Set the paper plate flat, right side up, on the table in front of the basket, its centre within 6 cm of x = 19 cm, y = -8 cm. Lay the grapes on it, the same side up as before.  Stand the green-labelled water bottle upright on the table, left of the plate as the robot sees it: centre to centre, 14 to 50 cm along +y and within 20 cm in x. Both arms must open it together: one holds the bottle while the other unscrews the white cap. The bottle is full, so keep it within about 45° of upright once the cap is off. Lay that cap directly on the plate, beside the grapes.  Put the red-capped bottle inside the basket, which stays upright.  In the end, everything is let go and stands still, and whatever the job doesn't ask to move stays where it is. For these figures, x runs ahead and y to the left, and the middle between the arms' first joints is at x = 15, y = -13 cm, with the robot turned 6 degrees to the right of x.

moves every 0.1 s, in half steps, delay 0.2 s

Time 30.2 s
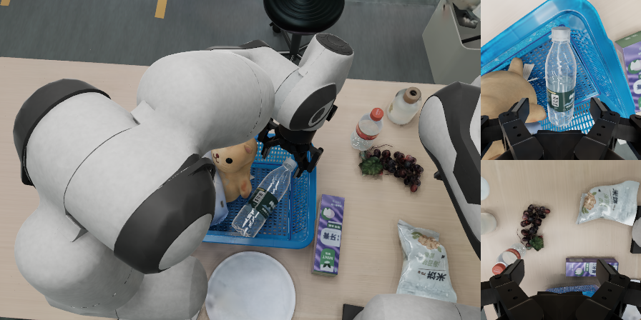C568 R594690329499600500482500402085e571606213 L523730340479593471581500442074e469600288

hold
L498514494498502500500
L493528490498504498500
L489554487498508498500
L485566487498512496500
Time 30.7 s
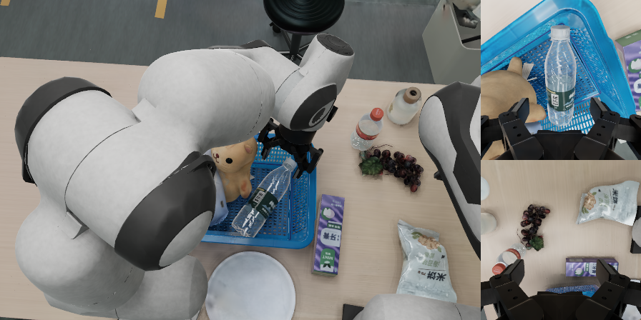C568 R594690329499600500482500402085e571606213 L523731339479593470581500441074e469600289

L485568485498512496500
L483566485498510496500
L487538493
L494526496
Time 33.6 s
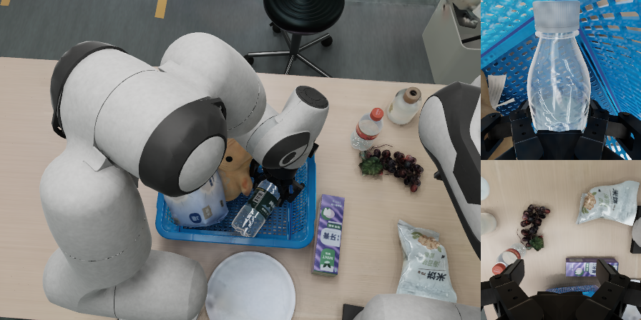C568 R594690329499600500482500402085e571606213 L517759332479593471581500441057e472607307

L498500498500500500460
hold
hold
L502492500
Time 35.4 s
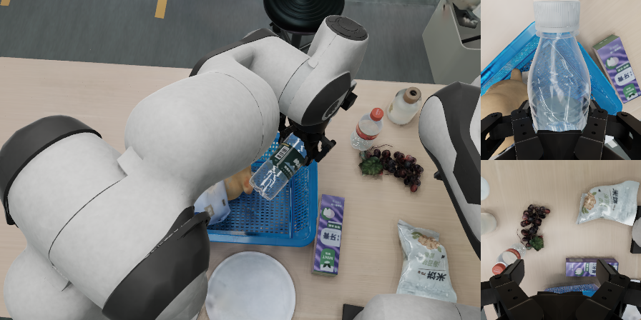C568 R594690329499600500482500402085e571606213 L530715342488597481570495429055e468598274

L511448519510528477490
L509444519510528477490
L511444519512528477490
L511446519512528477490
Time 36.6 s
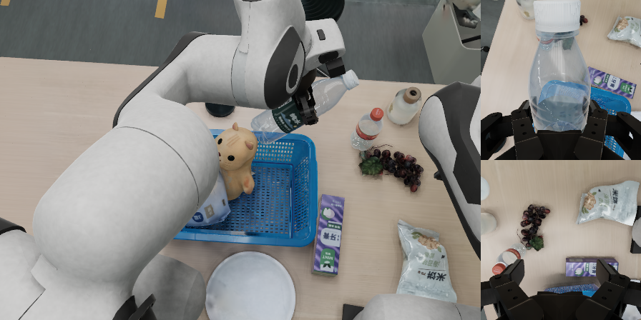C568 R594690329499600500482500402085e571606213 L534687355535594499514493401055e457599254

L497468514504520468490
L499470514502520466490
L495474514499518464490
L493480515497518464490
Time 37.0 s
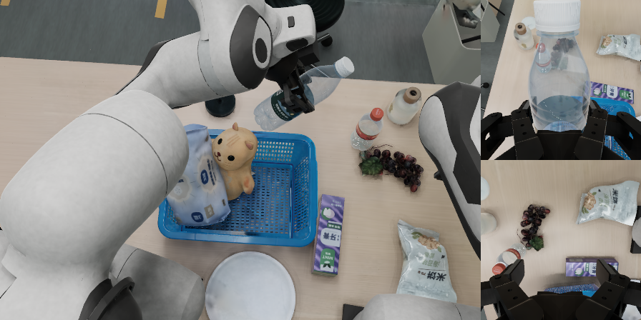C568 R594690329499600500482500402085e571606213 L533681358555584495498495400055e453598256

L493480517497518464490
L493480517496516464490
L491480517495516462490
L491482515498516466490
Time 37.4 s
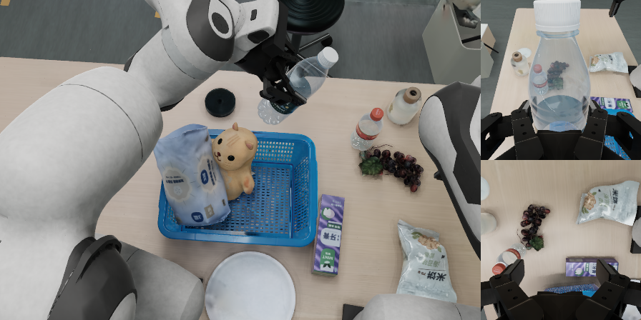C568 R594690329499600500482500402085e571606213 L531679361573567486485495401055e451598262

L493482513498512472490
L497482510496510476490
L497480508496510476490
L493484511498512476490
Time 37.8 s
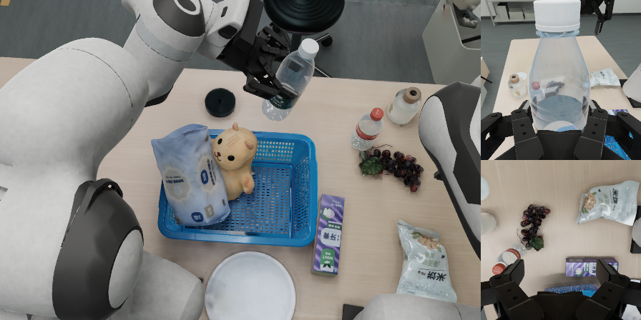C568 R594690329499600500482500402085e571606213 L528678363583550477475497403055e451597271

L491484513498510476490
L497484508497508484490
L500486504499504492490
L506484502
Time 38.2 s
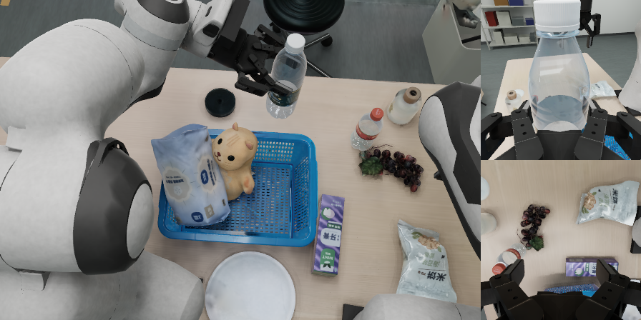C568 R594690329499600500482500402085e571606213 L526678365588536470469499405055e453597279

L504486500
L502486500
L502486500
L502490502
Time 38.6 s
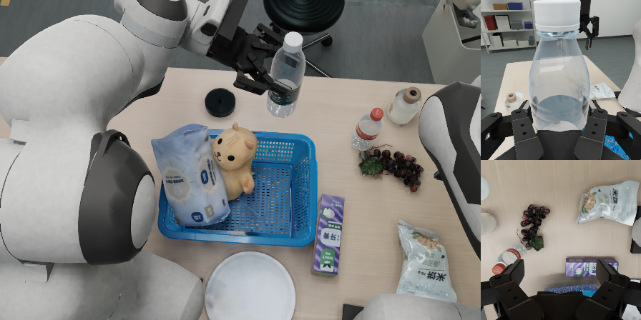C568 R594690329499600500482500402085e571606213 L526677365589535470468499405055e453597280

L502496500
hold
hold
hold
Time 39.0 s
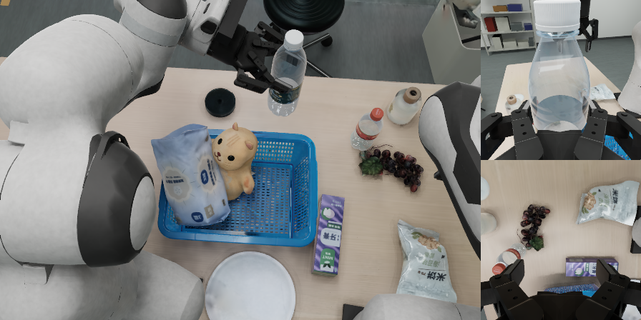C568 R594690329499600500482500402085e571606213 L526676365589535469468500405055e453597280

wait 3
R496496504e504498502
R487482517500504502500e513494509
R474462534500508502500e526488522
R461442551498510504500e539482537
R450428562498514504500e546478549
R439420568498518504500e546478561
R429414573496520504500e543478571
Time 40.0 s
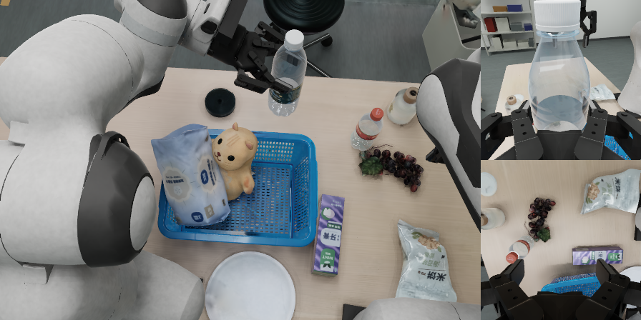C568 R589683335498600501477500403085e575604216 L527676365589534469468500405055e453597280

R419410574494520502500e536478582
R413408572494522502500e526482590
R402408567496524500500e514486589
R396412557496526498500e500490588
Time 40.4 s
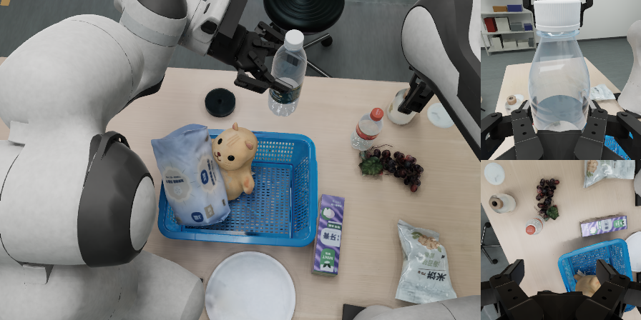C568 R572663351495600499462497408085e583599232 L527676365589534469468500405055e453597280

R393418550496526496500e486494589
R393426542496524494500e476498584
R396432531498522494500e469502572
R401438519500522494500e464504561
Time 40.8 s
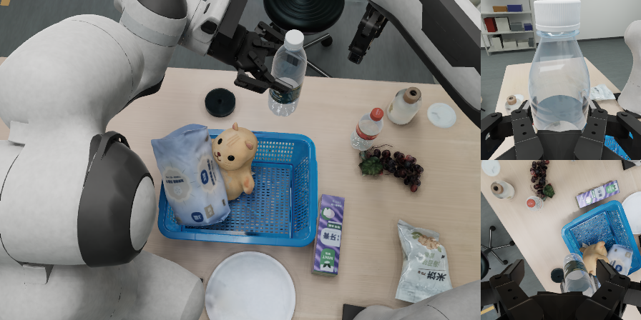C568 R549646363495600498445496417085e583597249 L527676365589534469468500405055e453597280

R412448510502518494500e463504547
R428460503502514496500e466506534
R446472502502512496500e474504526
R470484500500506498500e485504515
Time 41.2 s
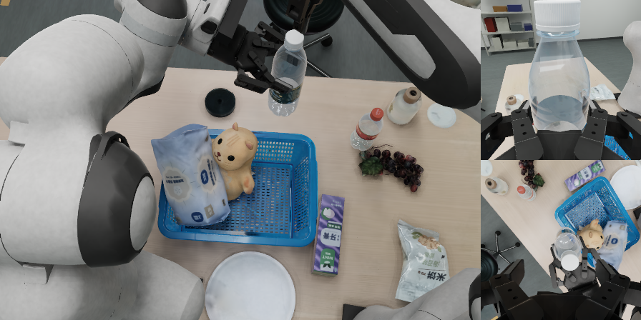C568 R531635366499600499435498424085e577598260 L527676365589534469468500405055e453597280

R490494499e494502506
hold
hold
hold
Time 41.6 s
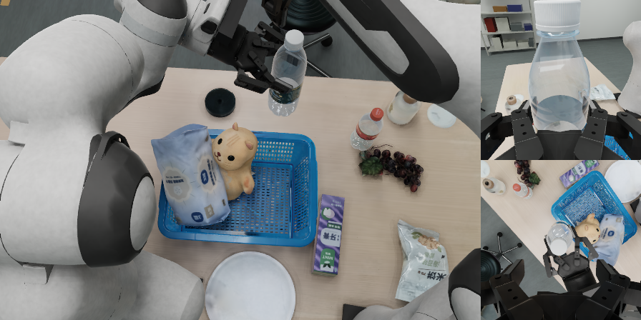C568 R523631366500600500431500428085e573598263 L527676365589534469468500405055e453597280

hold
R500514500500500500491
R500526500500500500491
R502550500500500500475
R502562500502500500481
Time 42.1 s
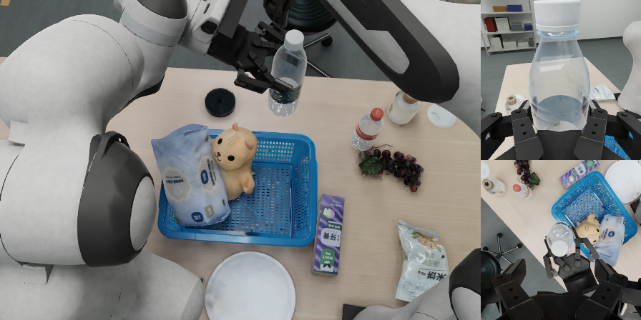C568 R524633366500600499431500428079e573598263 L527676365589534469468500405055e453597280

R502560500502502500479
R500550500502502500488
R500538500
R500536500
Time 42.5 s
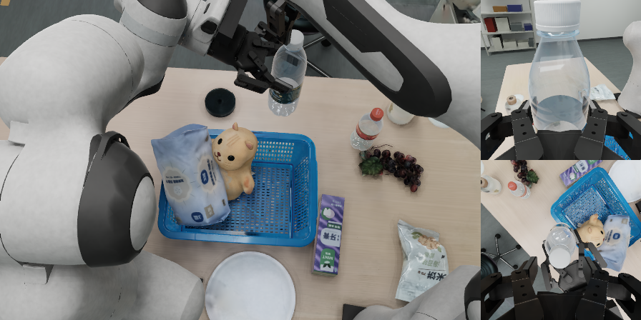C568 R524643366501600499431500428055e576598260 L527676365589534469468500405055e453597280

R502520500502500500460
R502504500502500500460
R500494500500500502460
R500498500500500500461
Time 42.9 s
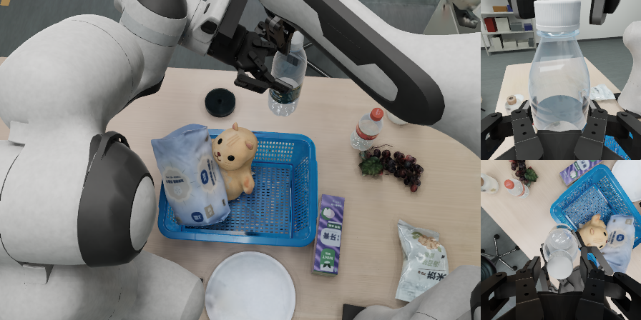C568 R524650366501600500431500428043e577598259 L527676365589534469468500405055e453597280

R500500500500500500470
R500500500500500500471
R500500500500452500471
R500500500500410500490
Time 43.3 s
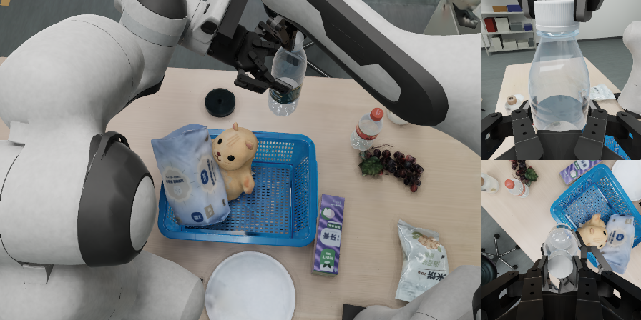C568 R524650366500600500431500428029e577597259 L527676365589534469467500405055e453597280

R500500500500436500490
R500500500500434500490
R500500500500408500490
R500500500498436502490
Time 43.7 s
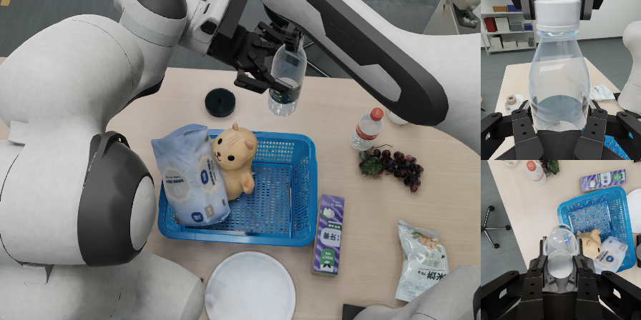C568 R524650366501600500472500404029e577598259 L526676365589534469467500405055e453597280

R500500498498434502490 L500500502
R500500498500408500490 L500502502
R498500498500436500490
R500500498500434500490 L500506502
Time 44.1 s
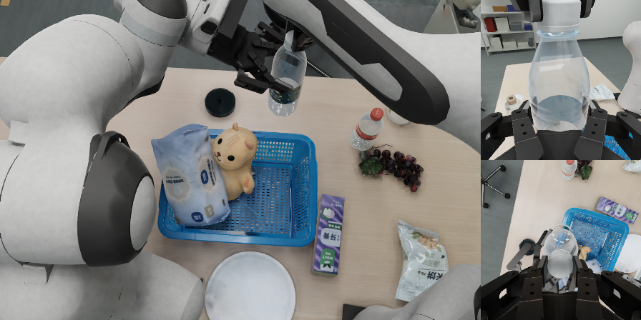C568 R524650366500600500521500402029e577598259 L527676365589534469467500405055e453597280

R500500498498410500490 L500508502
R500500498498438500490 L500506502
R500500498498434500490 L500506502
R500500496498408500490 L498506502
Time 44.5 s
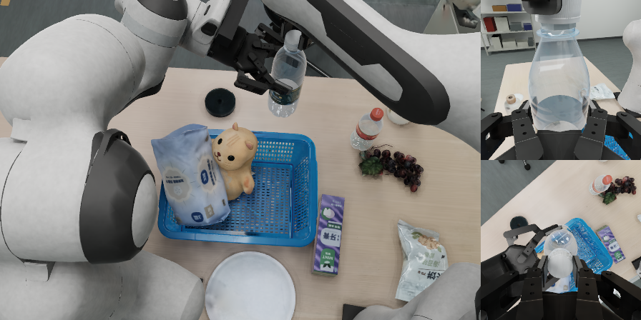C568 R524650366501600501573500432029e577598260 L527677365589534469467500406055e453597280

R500502496498436502490 L498506502
R500496498500482502490 L498504502
R500490498
R500480496
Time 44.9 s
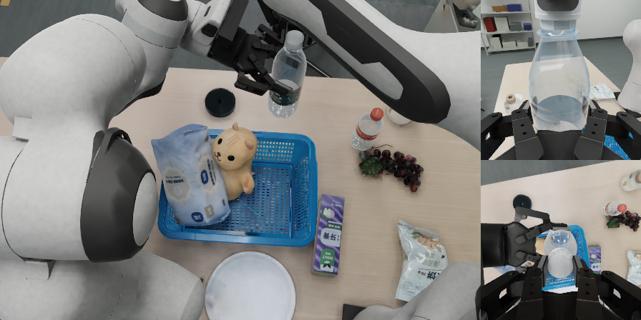C568 R524650366500600500597500474029e578598260 L527678365589534469467500406055e453597281

R500474496
R502472496
R500476500
R500482502
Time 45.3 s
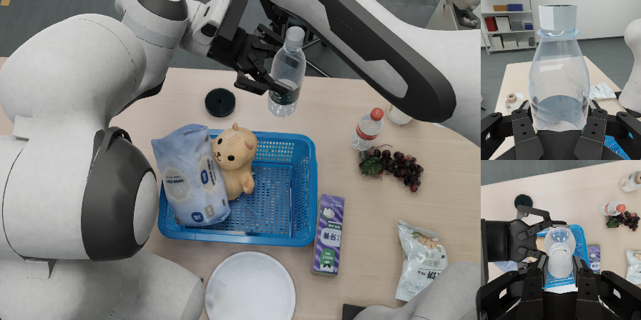C568 R524646366500600500597500475029e578598260 L526678365589534470468500405055e453597281

R500486502
R500484502
R500484502
R500484502
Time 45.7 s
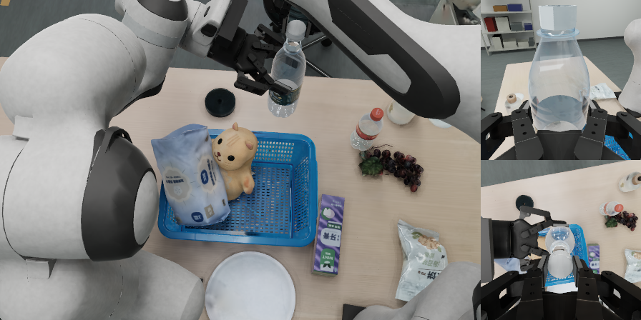C568 R524643366500600501597500475029e577598260 L526678365589534469468500405055e454597281

R500490502
R502494502
hold
hold
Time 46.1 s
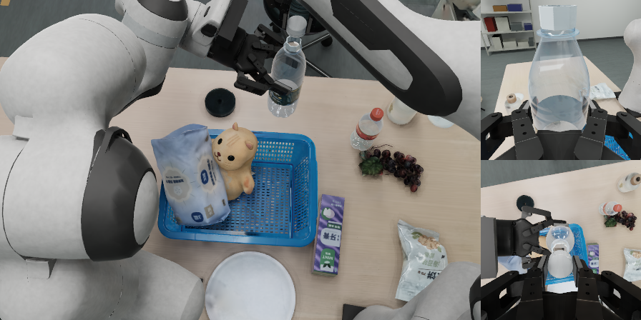C568 R524640366500600500597500475029e577598261 L526678365589534469468500405055e453597281

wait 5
R501500486 L488498495500498502490
R504500472 L473496492
R508500445 L449492484500494500490
R513500429 L436490480500494498490
R513504423 L430492477500494500490
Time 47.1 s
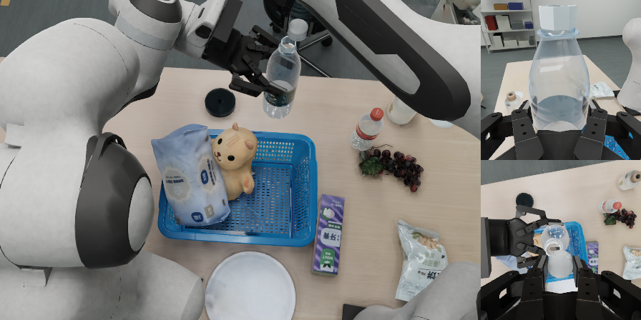C568 R524640362500600500597500475029e579598259 L523677364589535471469500405055e452597278

R511506427 L432490479500496500490
R507514431 L436490480500494500490
R505520431 L434490479
R502532436 L434490479500494500490
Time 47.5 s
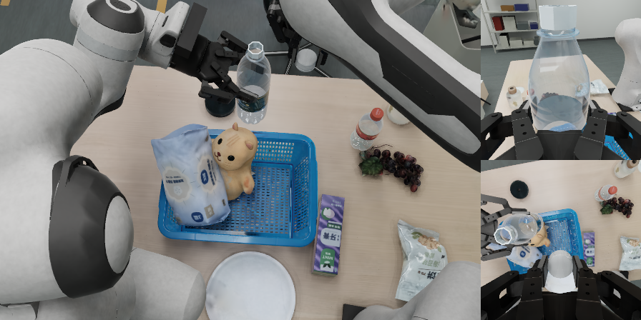C568 R526640348500600500597500475029e590598249 L508675360590535475473500404055e448597270

R500540440502498500490 L434488479498494500490
R494552448 L434490481500494502490
R493554452 L434490479500496500490
R491558459 L434490481500494500490
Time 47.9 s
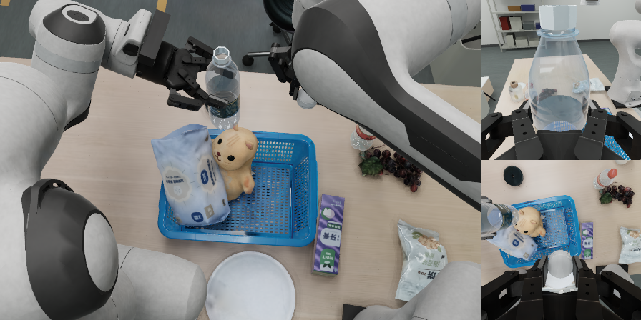C568 R527645336500600499597500476029e598600242 L496673356591534478477500403055e446598263

R489560461502498500490 L434492479
R489560463 L434492479500496500490
R487560463 L434490481500494500490
R489558461 L432494481500494500490
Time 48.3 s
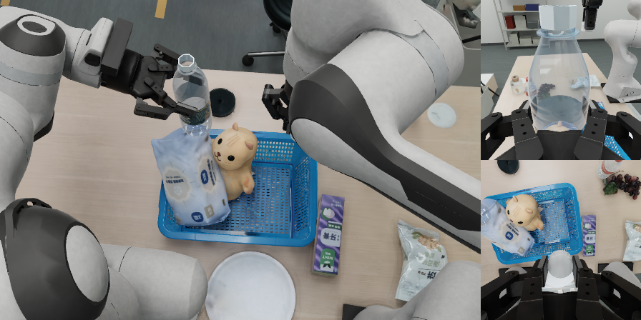C568 R525657327500600499597500477029e603602237 L482672352592535482481500402055e444599257

R489560459502498500490 L434496477500494500490
R489560461 L434502475
R487560461 L436506476500496500490
R487560461502498502490 L438510474500496500490
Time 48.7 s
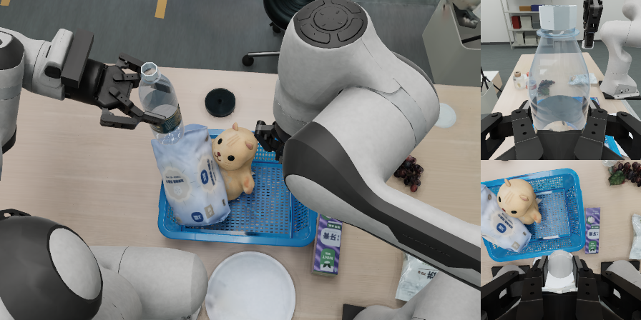C568 R522671318501600499598499478029e607604234 L466671346593535486485500401055e443600254

R487560459 L436514474500494500490
R487558461 L438520470500494500490
R487558461502498500490 L440520472500494500490
R487560461 L444526472
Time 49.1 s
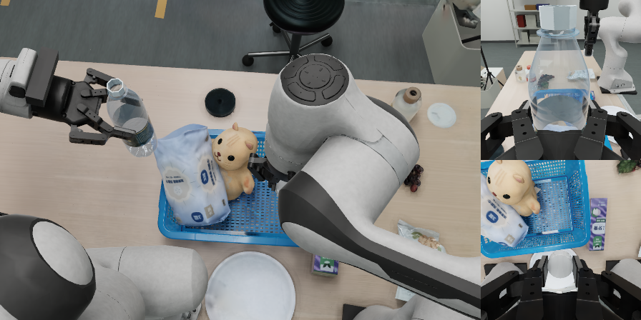C568 R519683310500600500598499479029e610605233 L453673340593535490490500401055e443600253

R489560459 L446528472500496500490
R489558461500498502490 L446534470
R489558461 L448536468500494498490
R487560461 L448536468
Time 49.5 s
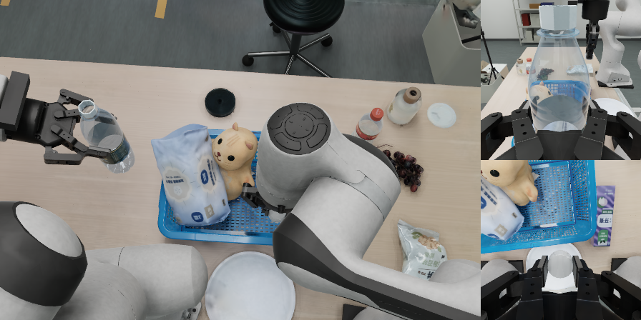C568 R517694303501600500598499480029e611605232 L443678335593535493493500400055e442600255

R487562461 L450536471500496500490
R485562463502498502490 L450538471500496500490
R488562467 L452540471
R490566471 L454546469500496498490
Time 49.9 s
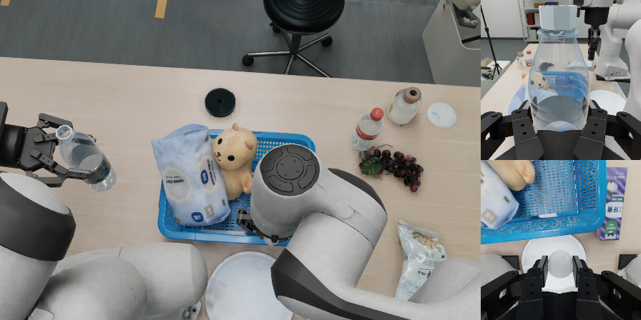C568 R515707294500600499598500481029e610605234 L431687327594534498497500400055e440599262

R490568475 L458548475
R491570481 L462554479500498500490
R493570484 L467560480
R495572490 L475564486500498500490
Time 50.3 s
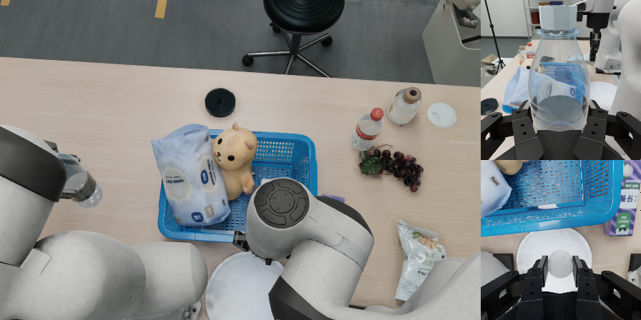C568 R513721289500600500598500482029e605602238 L422696321594534501501500400055e437599274

R493572492 L481566491
R493572492 L490570495
R495572492 L492572499
R498570494 L496572502
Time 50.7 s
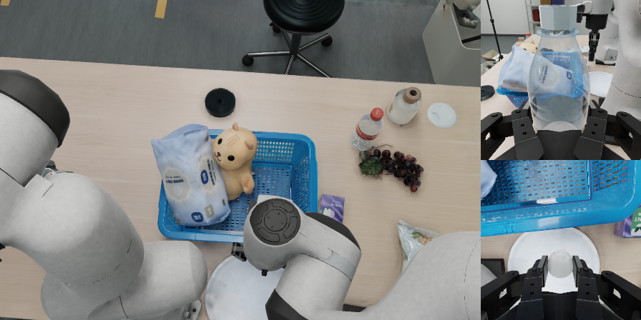C568 R512735287500600500598500482029e592598244 L417710318594534502502500400055e434603292

R496564496 L498562502
R496542496 L498540500
R496532496 L498532500
R498528496 L498530500
